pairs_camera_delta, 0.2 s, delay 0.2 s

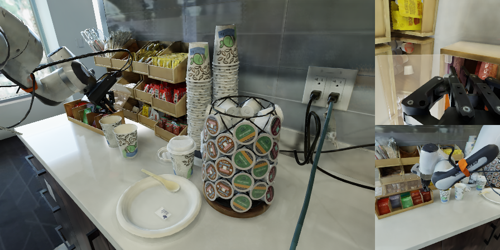R -352 -61 1024, 34 58 74, -48 78 -39, 15. Camera 453, -4 -90 -42

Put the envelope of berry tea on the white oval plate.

position x=-1 y=+5 z=-3 rotation rx=-5.6 ry=-2.6 rz=+5.5 grip=-1
